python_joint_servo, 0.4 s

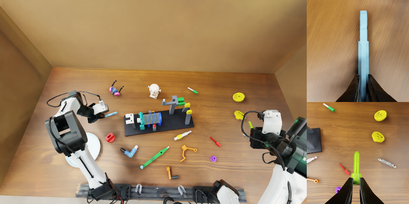R joints -36 60 81 -75 -17 -29, 221 -343 309, 62 -6 -78, -4 -100 5, 11. L joints 28 127 89 -56 28 97, 394 356 21, 18 -45 -87, -93 -37 0, 11. Camera 12 40 895, 49 1 -87, 3 -100 0
right.servo_j([-0.623, 1.056, 1.405, -1.308, -0.300, -0.514])
right.gripper.move(0.011)
left.servo_j([0.490, 2.222, 1.560, -0.971, 0.496, 1.696])
left.gripper.move(0.011)

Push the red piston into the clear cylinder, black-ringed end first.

right.servo_j([-0.514, 1.135, 1.431, -1.363, -0.270, -0.467])
right.gripper.move(0.000)
left.servo_j([0.505, 2.139, 1.609, -1.058, 0.511, 1.659])
left.gripper.move(0.000)
